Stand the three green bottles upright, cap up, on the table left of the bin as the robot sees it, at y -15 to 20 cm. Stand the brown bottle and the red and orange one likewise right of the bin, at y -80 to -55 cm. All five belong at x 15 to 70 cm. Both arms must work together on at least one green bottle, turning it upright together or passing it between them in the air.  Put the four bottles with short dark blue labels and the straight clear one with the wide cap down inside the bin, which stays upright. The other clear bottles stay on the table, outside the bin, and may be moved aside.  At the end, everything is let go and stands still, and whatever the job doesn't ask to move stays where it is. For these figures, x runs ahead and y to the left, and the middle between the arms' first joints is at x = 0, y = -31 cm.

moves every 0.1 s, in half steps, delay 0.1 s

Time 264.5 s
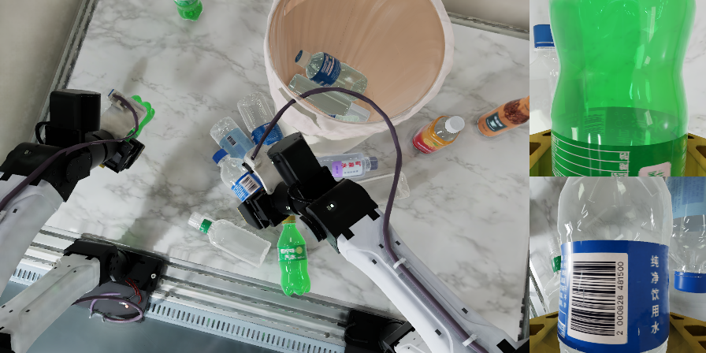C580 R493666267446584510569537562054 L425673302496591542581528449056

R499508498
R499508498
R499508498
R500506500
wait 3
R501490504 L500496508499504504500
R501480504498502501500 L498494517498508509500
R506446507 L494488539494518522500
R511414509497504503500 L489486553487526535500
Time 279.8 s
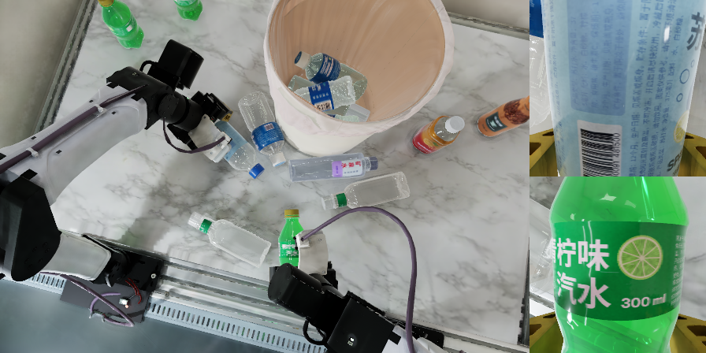C580 R512676233476593527597524503057 L472681305536593502434527430056

R468448534507488540490 L465462493493486504500
R464456526508486537490 L481460497498492501500
R468466511507484527490 L488458501
R474474503506486521490 L490458503
R480476501504488515504 L490458503
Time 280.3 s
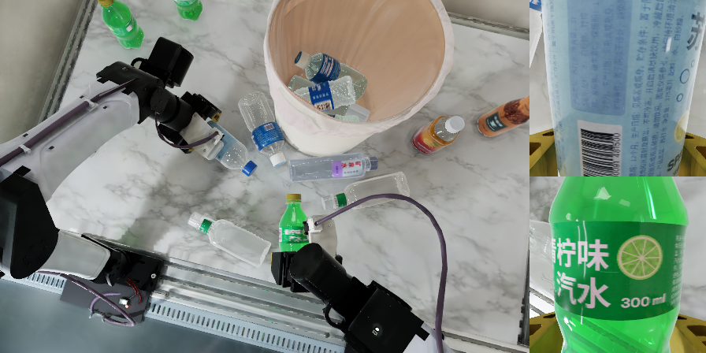C580 R511671240463588530592538504057 L467681304532595499438520424056

R484476500504492514500 L491458505
R486476502504492514490 L493464504
R486476502504494514490 L494480502
R488480501503494512490 L497496495
R490488501502496508490 L498504494
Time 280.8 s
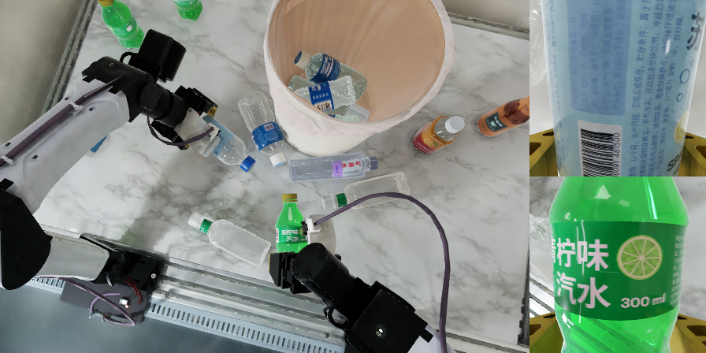C580 R509669240458586530591542507057 L466675305533594502440523423056

R494494500
R498498501500500500504
R500500500500500500490
R501500502500500500493
R501500502500500500493
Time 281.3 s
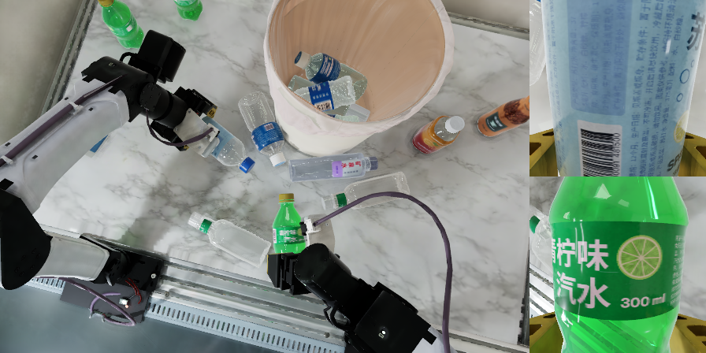C580 R508668240455585529589544508057 L466675305533594501440522423056

R501500502500500500493
hold
hold
R496496507503500503490 L492504502499496502500
R492494515506498507490 L484504502497492503500
R483484536512494515490 L460504505489480507500
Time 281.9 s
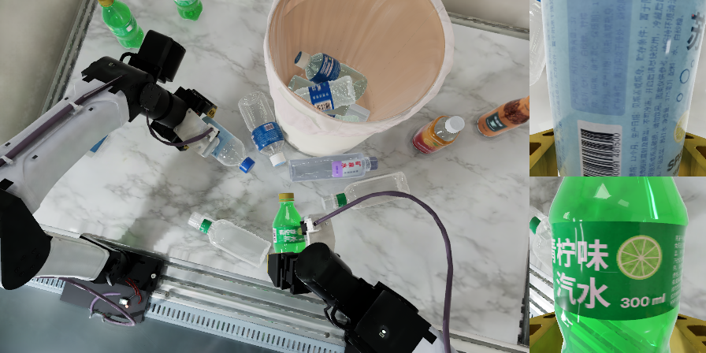C580 R508667240455584530589545509057 L466675305533594501440522423056

R477476552519490524490 L437506505483470513500
R466466575532482533490 L416510502476458517500
R458458588541472539490 L405512501473452522500
R451450594552464540504 L413520499472456520500
R448440593561460542500 L422530494474460519500
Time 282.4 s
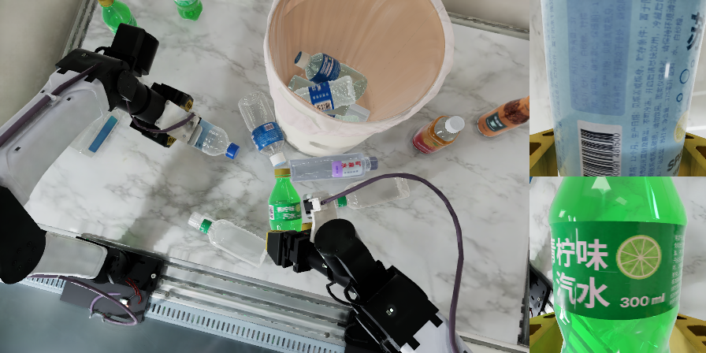C580 R505663254441570539580557520057 L453676307527596500458512410056

R452438575559460536490 L450544491479474514500
R457438561558462532490 L472554489484486510500
R465448540547468522490 L488558487488494508500
R472462526538476517490 L492560488489496507500
R480476510523482510490 L495554495493498506500
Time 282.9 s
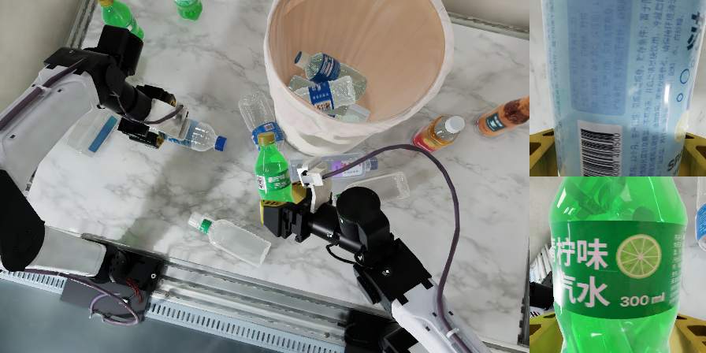C580 R500655268423546544564559550057 L446680306522597495470502405056

R486488504514488507490 L496548499
R492498500507492504504 L496540499
R494504500 L495532497
R494508500501496502490 L497528497
R494510500 L497526497
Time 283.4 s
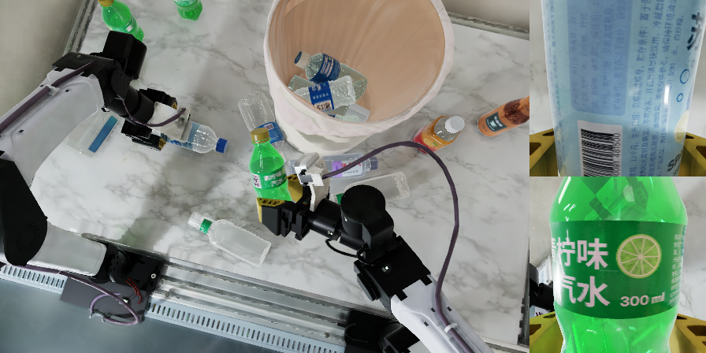C580 R498651269419539544559557558057 L446684307522597495470502405056

R496508499 L497526495
R498504499 L497526495495498503500
L496524493
L497514497
L500504500
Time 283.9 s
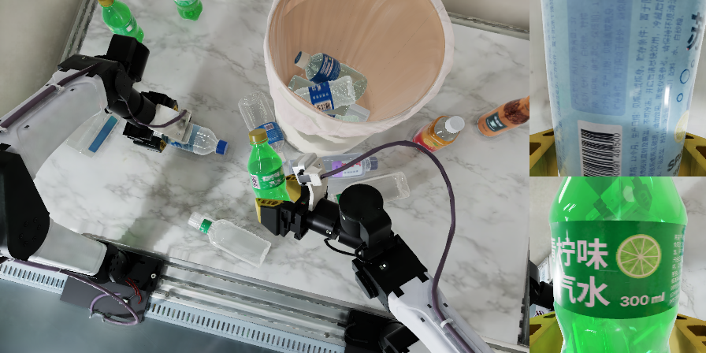C580 R498652269418539543558557559057 L445687306521598493471500404056

hold
hold
hold
hold
L500500500500502500532
L500500500500502500532
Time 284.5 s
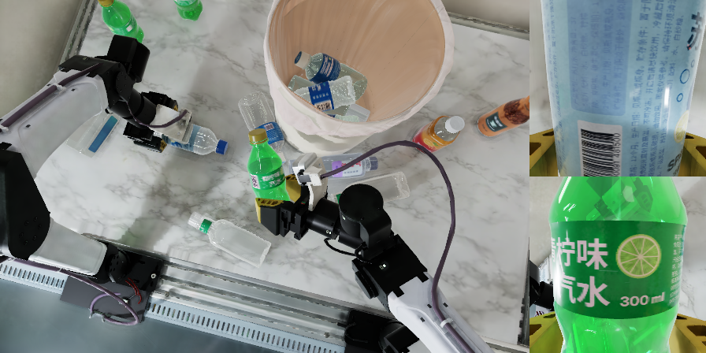C580 R498652269418538543557557559057 L445687306520598494471500404062

L500498500500502500519
R500502500498500499504
L500488500
R500500500499500498490 L498478501
L494452502
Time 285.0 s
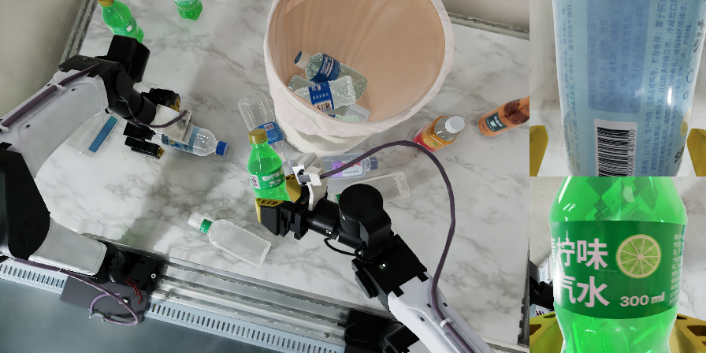C580 R498652269418539543558557559057 L445687306520598494471500404087

L492424502
R500500500500500500504 L499410498502488493500
L506406490507476486500
R500498500500502500490 L521408478507456471500
L539412477509440456500
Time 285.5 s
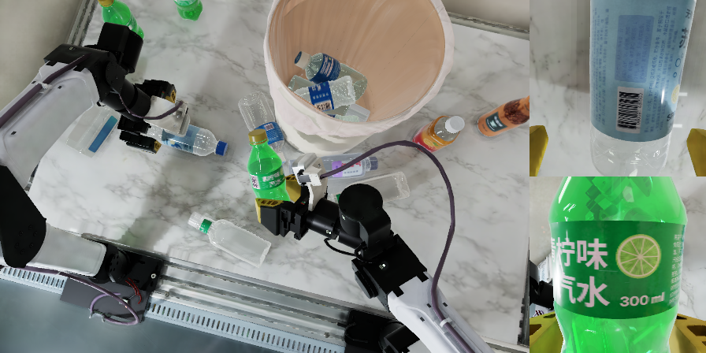C580 R498653269418539542558557559057 L445678308522597497476503403087

L556426468503430443500
R503498503500502500504 L568436477505424432500
R503498503 L578436489502426423500
R502498501500502500490 L582432497502430417500
L587424499499440411505
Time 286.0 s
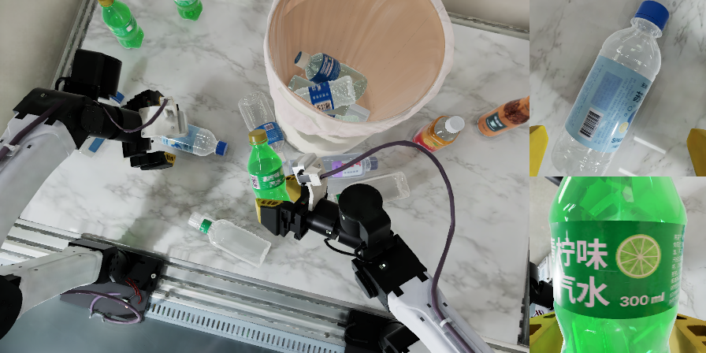C580 R498653269418539542558557558057 L453670299546588511519503402087

L588420497498448407505
R501496502500502500504 L587414493495460406500
R501496502 L588408487493470405500
R501496502500502500490 L586400481491480405500
R501496502 L583394476491488407500
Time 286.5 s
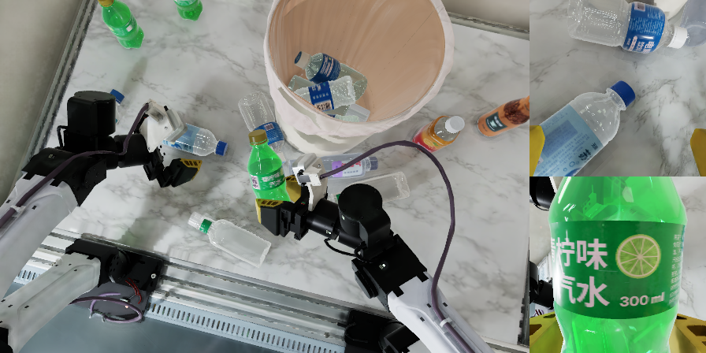C580 R498653269418540542558557558057 L465665294575562525547477415091

R501494502 L577390469491498411500
R501494502502500501504 L571388464490504416500
R501494502 L566386459489508422500
R500494500502500501490 L562386452488510426500
R498494501 L560390453486510431500
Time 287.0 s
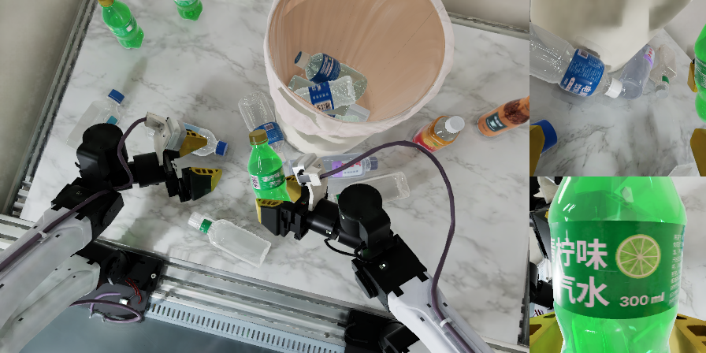C580 R498653269419540542558557558057 L478658285593530522536443426091

R498494501 L558398455483510436500
R500494500501500502504 L551410466481506445500
R501496502 L542416478483500451500
R501496502501500502490 L527420491491494459500
L516428498497492466500
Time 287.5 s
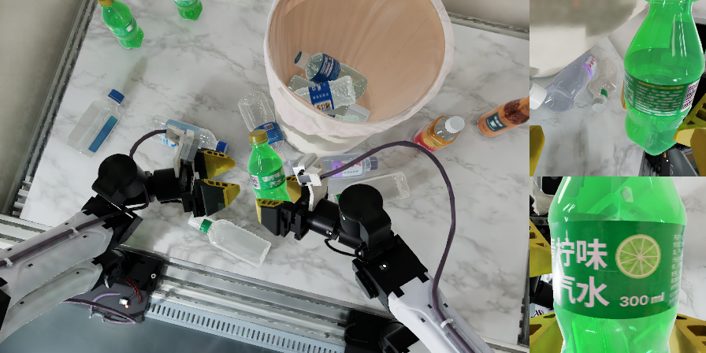C580 R498653269419540543558557558057 L489652276599508511513421441091

L505436503505492472500
R498498501502500499504 L502446506509492479500
L497456505512494484500
R499498502502500499490 L497460503513496486500
L498460501515496486500
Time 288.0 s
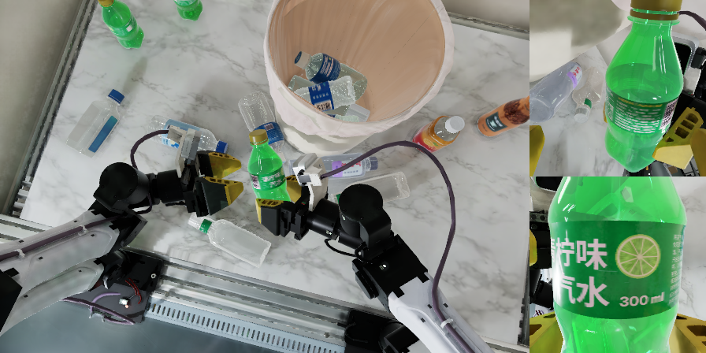C580 R498653269419540543558557558057 L490648276599502513509416446091

L498462501515496486500
R500498500500500500504 L498466501513496488500
L498474501510498491500
R500498500500500500490 L498482501507498494500
L499488498
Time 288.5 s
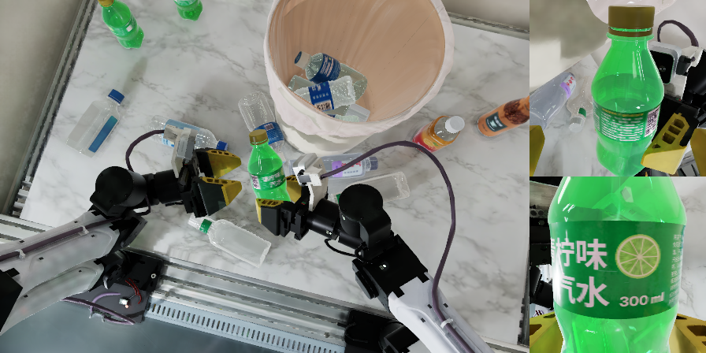C580 R498653269419540543558557558057 L490644276599496515506419442091

L499494498
R500498500500500500504
hold
R500498500500500500490
hold
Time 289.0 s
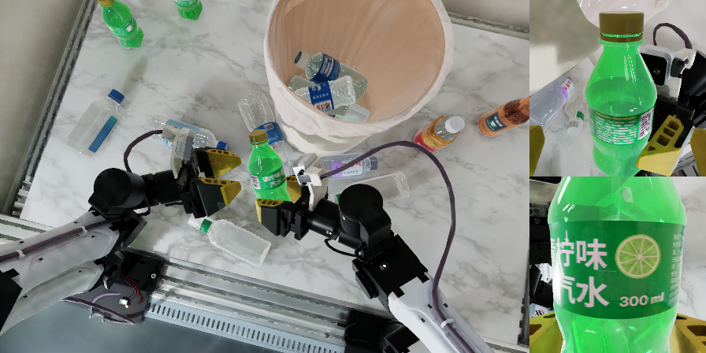C580 R498653269419540543558557558057 L490643276599494515505420441091

hold
R500498500500500500504
hold
R500502500500500500490
hold
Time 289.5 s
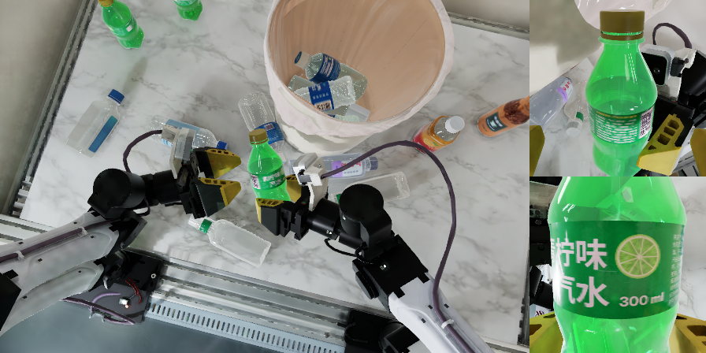C580 R498652269418539543558557558057 L490643276599494515505420441091

hold
R500502500500500500504 L511500501
L521498503496500501500
R500502500500500500490 L548494510
L570492521
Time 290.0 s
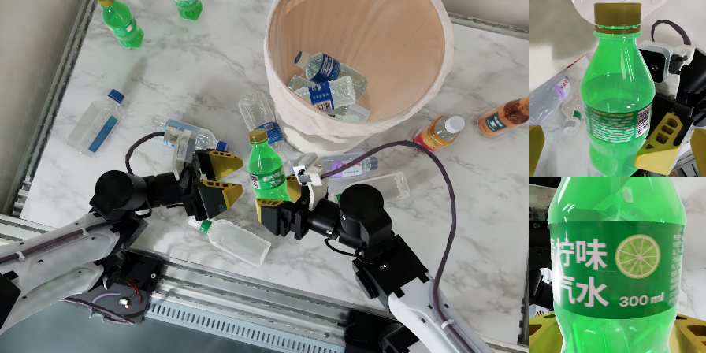C580 R498652269418539543558557558057 L492642274599494514504420441091

L576494529
R500502500500500500504 L569496533498494501500
L551498530498492501500
R500502500500500500490 L543494528500494500500
L529492521501494498493
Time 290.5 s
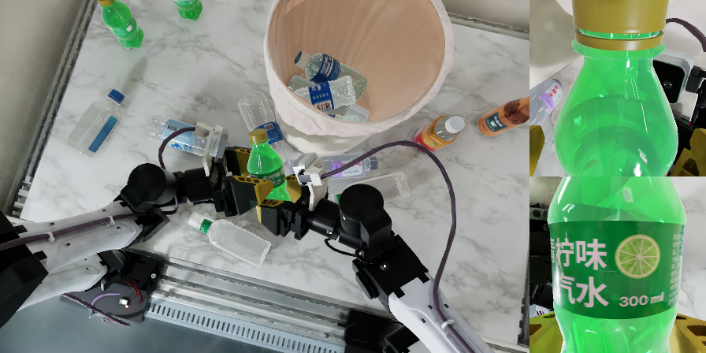C580 R498652269418539543558557558057 L504642276599495513504418443091

L520494520502496499493
R500502500500500500504 L512498515500496500487
L512496513502498499491
R500502500500500500490 L511496511502498499488
L511496511502500499492
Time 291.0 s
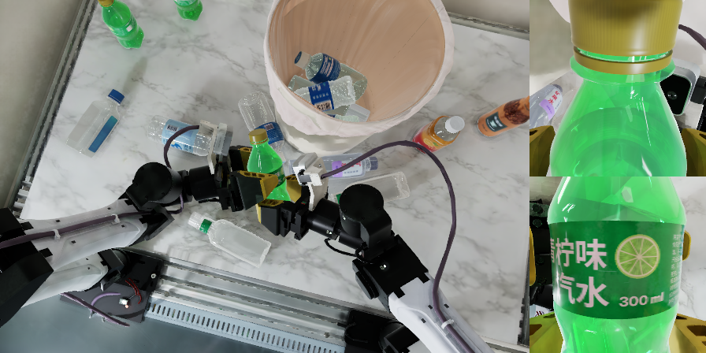C580 R498652269418539543558557558057 L505642277599495515505418443075

L508496508502500499477
R500504500500500500504 L503500505502500499480
L499500502500500500490
R500504500498500501490 L496502501500500500494
R500504500 L494502502500500500495
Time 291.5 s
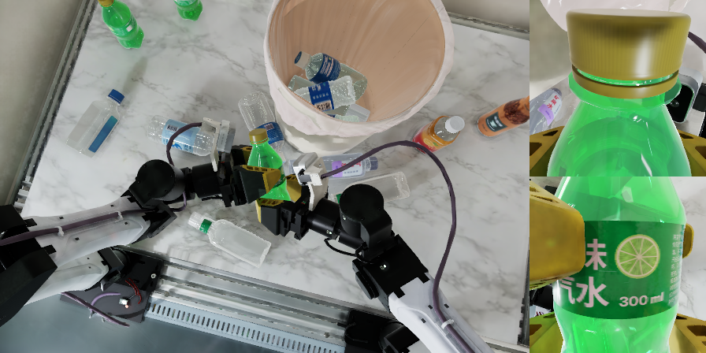C580 R498652269418539543558557558057 L506641278599495516505418442056

R500504500 L494502500500500500495
R499504498499500498504 L495502497500502500505
R500504500 L495502497
R500504500500500500490 L495502497
L495502497
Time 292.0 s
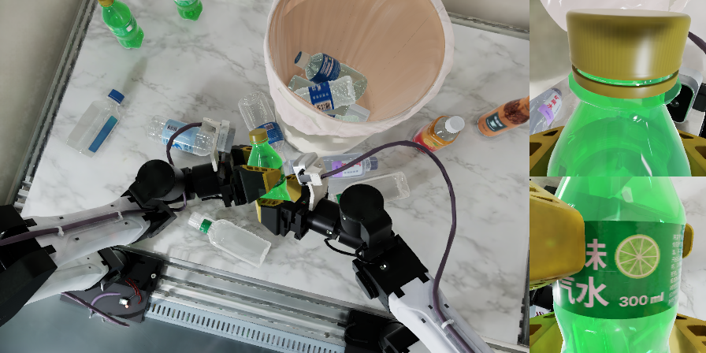C580 R498652269418539543558557558057 L506641278599495516505418442056

R500504500 L495502497
R500504500500500500504 L496502499
L496502499
R501504498499500498490 L495502497
R501504498 L497502497
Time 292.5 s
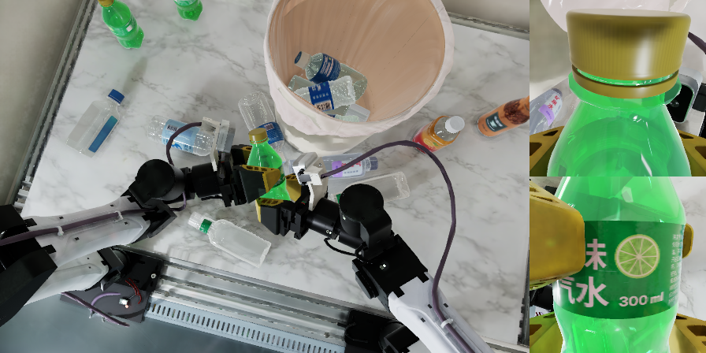C580 R498652269418538543558557558057 L506641278599495516505419442056

R501504498 L497502497
R501504498498500499504 L497502497
R501504498 L497502497
R501504498498500499490 L497502497
R501504498
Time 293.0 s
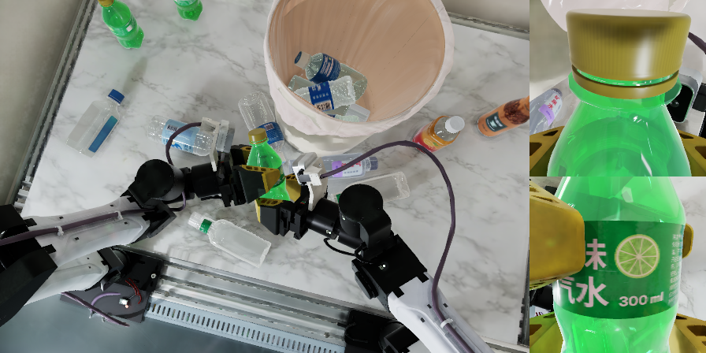C580 R498652269418539543558557559057 L506641278599494515504419442056

R501502498498500501504
hold
R501502498498500501490
hold
R502502499498500501533
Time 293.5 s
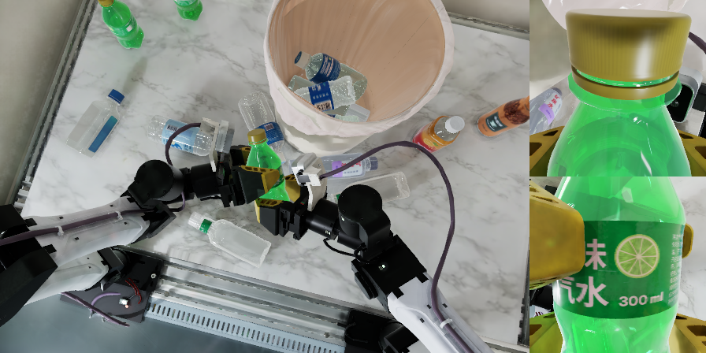C580 R498652269419539543558557559057 L506641278599494515504419442056

R502502499498500501533
R502500499500500500521
L504494501
R507494494 L504494501
R516490490 L504494501
R537480477 L504494501
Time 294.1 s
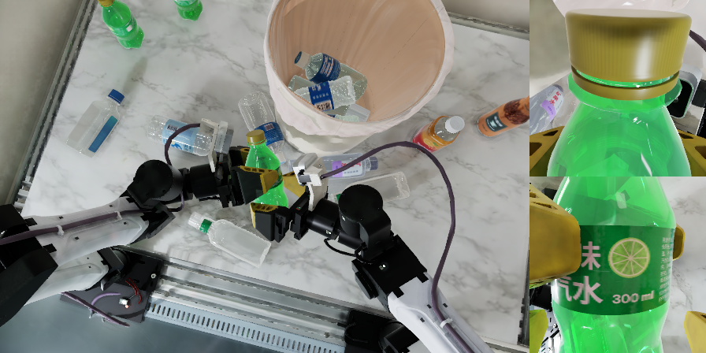C580 R498653269419539544559557558088 L505642278599495515505418443056

R555468466 L504494501
R567462455500494500500 L503494503
R567466449499492498500 L503494503
R549486452491490490500 L500494515506496500500
R532504458485490481500 L498494523513496501500
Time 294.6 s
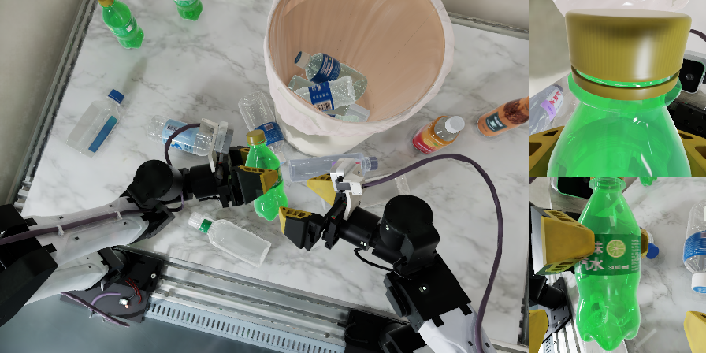C580 R512645266421537549561556556088 L505642278599495515505418443056

R512516474477490467500 L488492549527496501500
R501510489477490454500 L479496574538494504500
R491516506481488439500 L467500602556494508500
R488538509480486425500 L462496614571496510500
R486554510481482416460 L456496622578500514500
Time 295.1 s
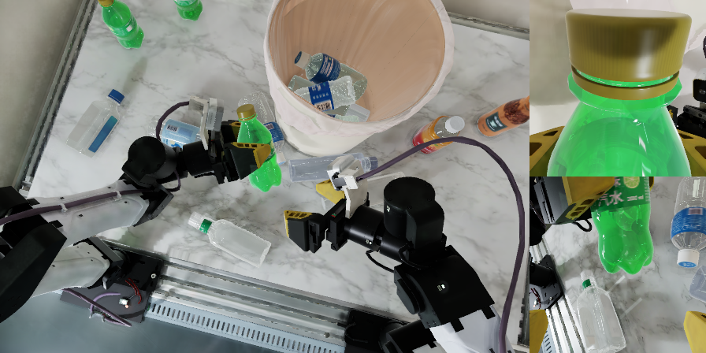C580 R512645265429558540569548553088 L501642293597494522511429431056

R493558512485482413460 L454498620581502515500
R494558516486486411475 L452506623576504519500
R495556520488490410495 L451518627568504523500
R491556527491502405500 L451536633557504526500
R492558531494512400500 L452556637545504527500
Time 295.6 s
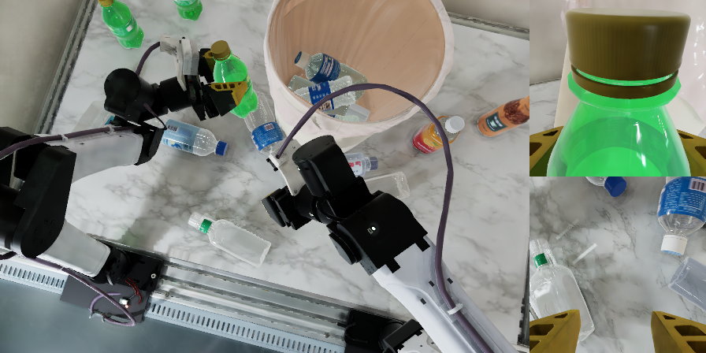C580 R504654270461588526579518559045 L491639323596492525522469407056

R495558535505524397500 L455584626533506528500
R500556537516532396500 L458604615522506529500
R511548534528534403500 L468610581513506524500
R516536535538532409500 L478608556507506519500
R524522529541526421500 L490602523499506513500
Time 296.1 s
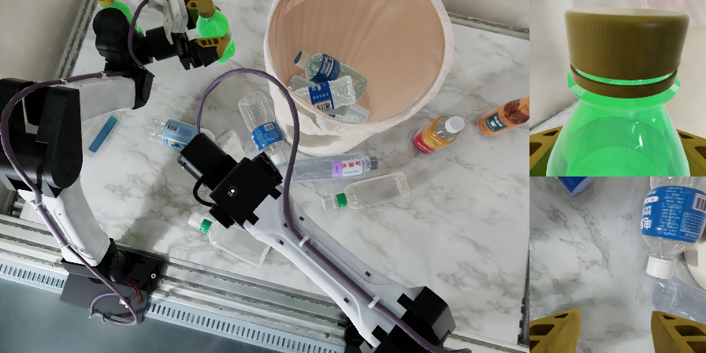C580 R493667279513594532581471550045 L482649349597498526526498403056

R524508527541518431500 L495596505496506507500
R527498517535512445500 L496580499493506506500
R526490514527508455500 L495566497495504503500
R526486505518504466500 L494542500
R523486502511502472500 L494528500
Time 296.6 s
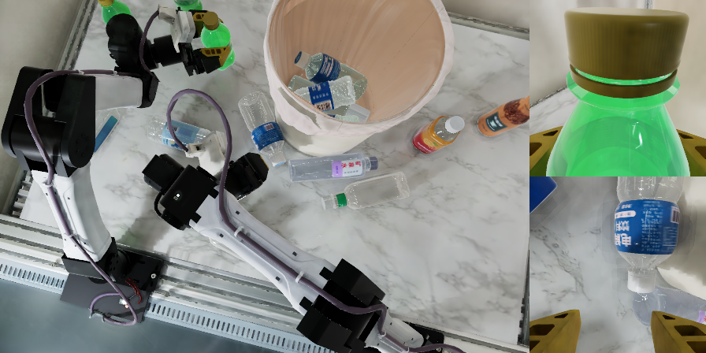C580 R493672283541578546573441534045 L482661350597502524524498403056

R522488496506500478500 L494524500
R517492495504500478500 L494524500
R515496494503498481500 L494526500
R513496494501498481500 L494526500
R512498492500498484500 L494524500
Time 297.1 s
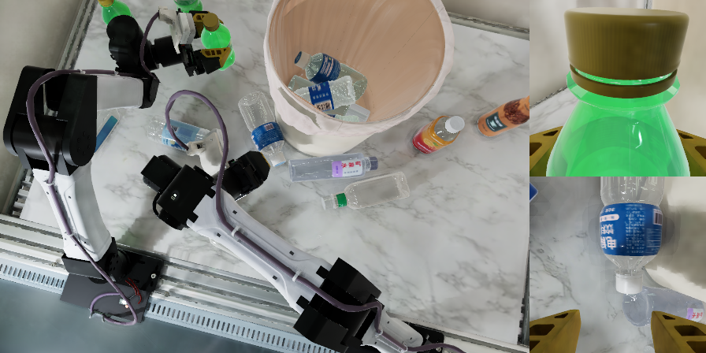C580 R494670284545575549571437531045 L482662350597502524524499403056

R511498495498498486500 L496514499
R509498495500500492500 L498506501
R506496498
hold
hold
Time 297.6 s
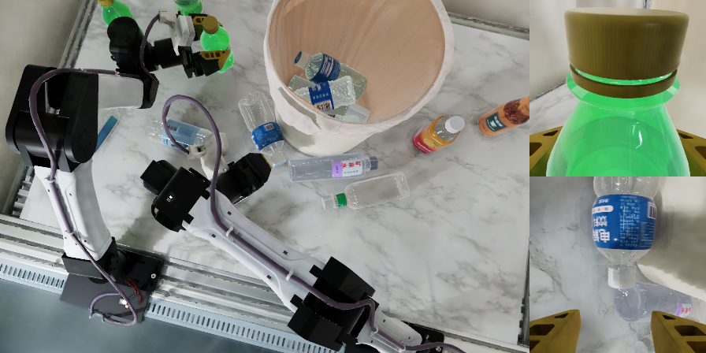C580 R496670283550571549566432531045 L481664350597502523523499403056

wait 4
R505508505 L500506500
R513514509 L500512500
R532534520501502502500 L500514500
R550552532 L500512500
R557552541502502506500
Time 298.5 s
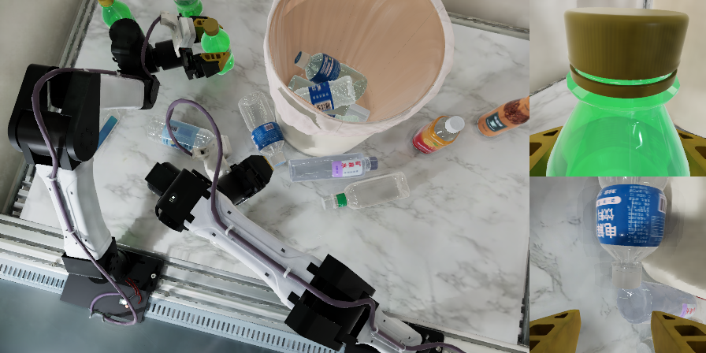C580 R498675283552571548564431532045 L481667350597503523523497403056

R553540550507502511500
R534518549510500516500 L500498500502500499534
R520508542513496517500 L500498500502500499534
R511504534510496516500 L500496500502500499521
R512510530509496512500 L500496500
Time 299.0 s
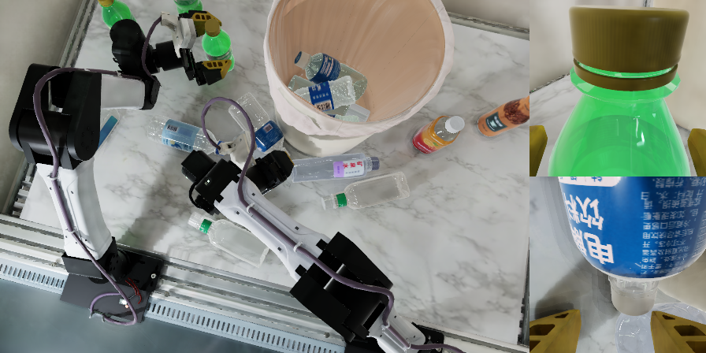C580 R508686288554571546565431532045 L481667350597503523523497403088

R511508524506498509500 L489492497
R511508518504500507500 L480488495
R510510514502500506500 L451476486
R509510510502500506500 L428464478
R508510508500502506494 L410446466
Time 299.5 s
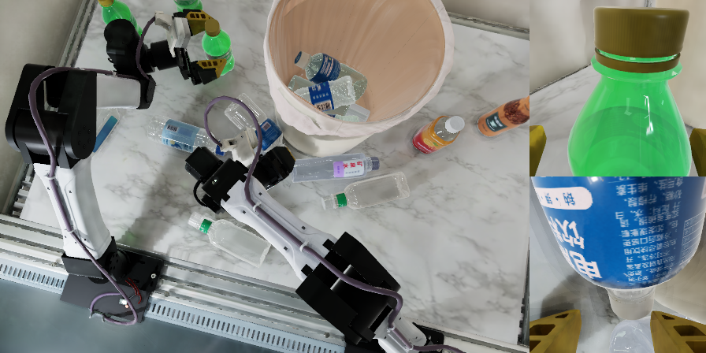C580 R509685290552570549565431531044 L477667351597503524524496403089

R510510506500502506494 L405420462506504500500
R507506504499502504480 L434402464508506500500
R502504499497500505483 L463406464504508501500
R495502495497500505491 L496430470496508499500
R489506491493498506500 L512450476490506501500
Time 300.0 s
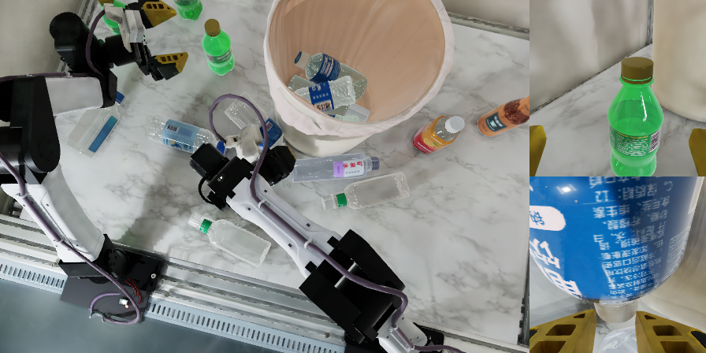C580 R511685292552569550565430528025 L460655349597501526526503404089

R484492488493498506500 L516470481487506499500
R482480486493498506500 L512480484487504499500
R477454483493498506500 L510478485492504500500
R470426481494498508500 L510478485494504500500
R462400481499498511500 L510476485
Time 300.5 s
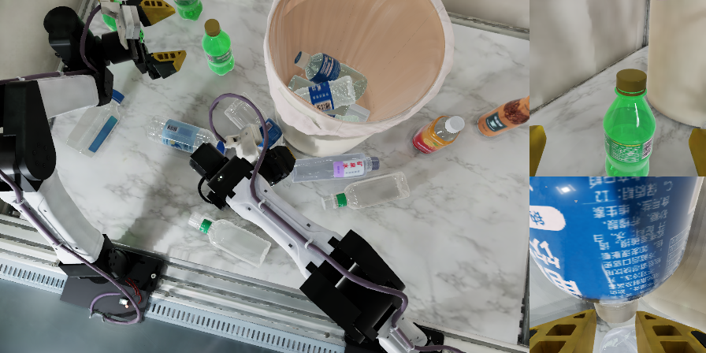C580 R510685292552570549566431530025 L460653348597502525525500403089

R457384480508498512500 L510474485
R461390477510498514500 L511476487
R469402477510498514500 L509486489
R481426482508500512500 L506500492
R489444489506502509500 L503510495
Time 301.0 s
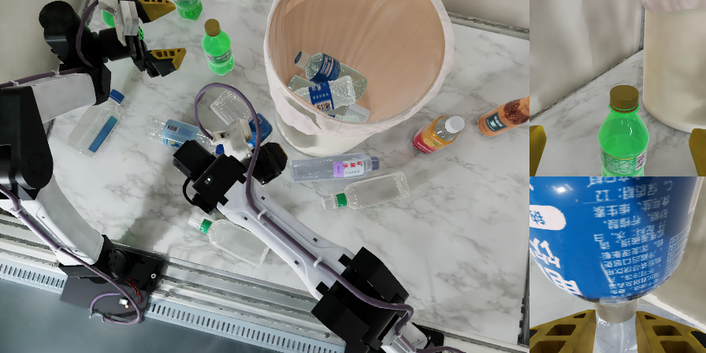C580 R505673291547572551569434530025 L461648347597502524524500403089

R489454491506502507500 L499510496
R487456491506500507500 L499506498
R488456493506500507500
R486456493506500507500
R488460493506500507500
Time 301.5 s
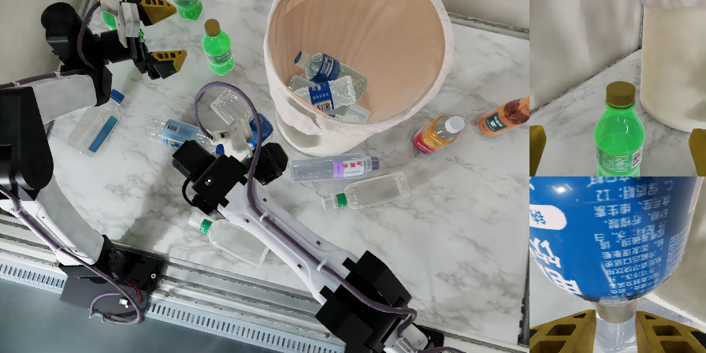C580 R505671290547573551570435529025 L462649346597502523523498403089

R490470494503500505500
R497486497
hold
R502508499
R502508499
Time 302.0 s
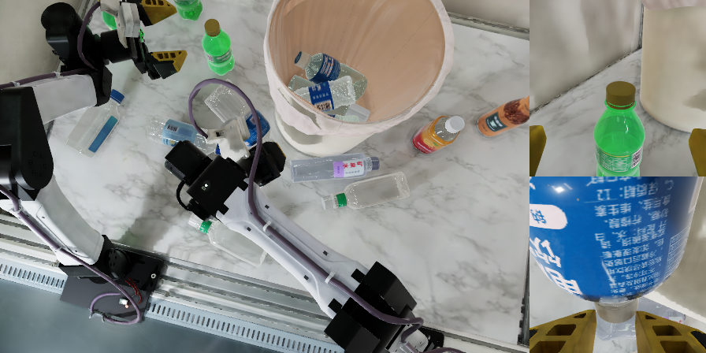C580 R503666289544573552572436527025 L462649346597502523523498403089

R501508502
R501508502
R501508502
R501506502
R501506502
R501506502
R501506502
R501506502
R500506500
R500506500
R500506500
R500506500
R500506500
R501506496496500499500
R504508491494500500500
R505508482488498503500
R509508473482498503500
R512510461474498505500
R518506452471496506500
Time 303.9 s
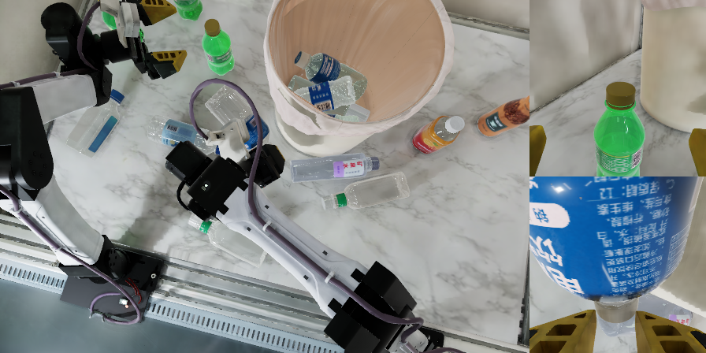C580 R502667287543576549574439530025 L462649346597502523523498403089

R523502440463496508500
R529496430458496511500
R531490417450494515500
R535492406443492518500
R534496402440490516500
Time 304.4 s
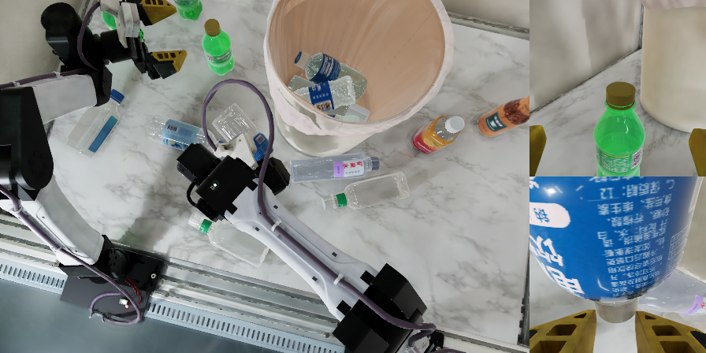C580 R505672278537588530576452544025 L462649346597502523523498403089

R530502405440488514500
R526504412445484513500
R523504417449484512500
R522500428457484510500
R518496437463484510500
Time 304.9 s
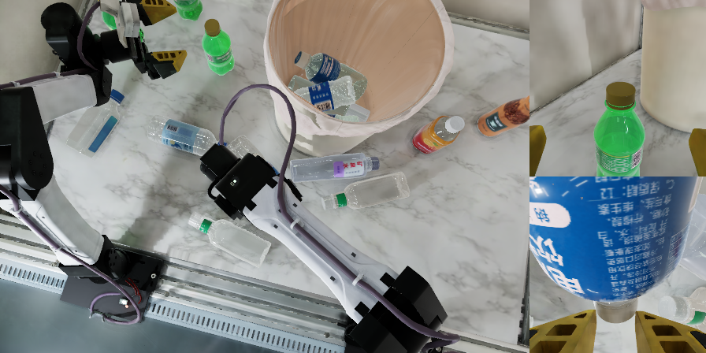C580 R509676265530595503576474560024 L462649346597502523523498403089

R517496448471486508500
R516498458477490508500
R512498468483492507500
R510498475487494506500
R505498482493496506500
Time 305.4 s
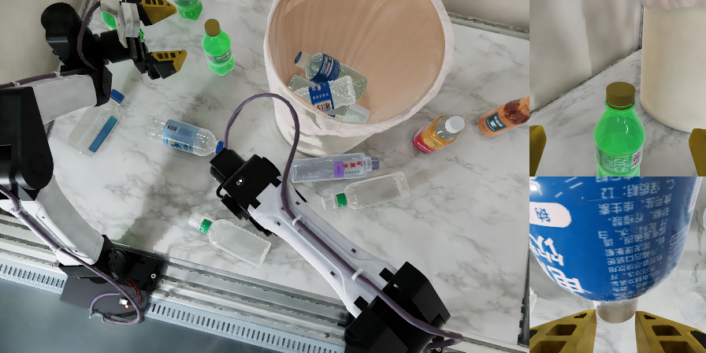C580 R511679259529595492572484567024 L462649346597502523523498403089

R505500486495498505500
R505504488497498505500
R503504489497498505500
R503500489497498505500
R502496491498500507500
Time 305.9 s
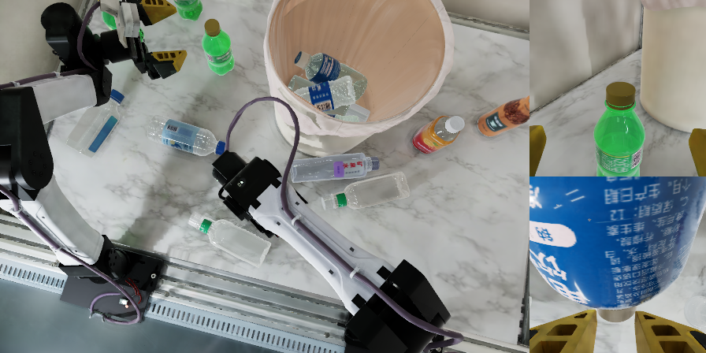C580 R512681258529595491572485568024 L462649346597502523523498403089

R502494491498500507500
R502492491497498505500
R502492491497498505500
R502490491497498505500
R502490491497500505500
